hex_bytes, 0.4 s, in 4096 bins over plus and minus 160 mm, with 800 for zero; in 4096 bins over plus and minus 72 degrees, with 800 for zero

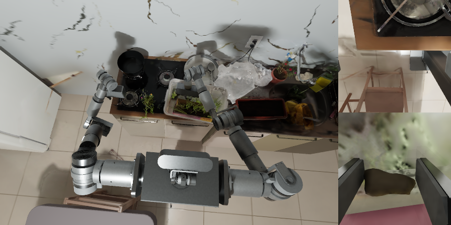R 142 1232 543, 12 99 -3, 96 -12 -25, 37. L -339 1143 496, -1 100 0, 99 1 -10, 80. Camera 1308, 0 94 33, 100 0 0

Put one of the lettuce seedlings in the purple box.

8008068007FD7FE800776800800800800800800000
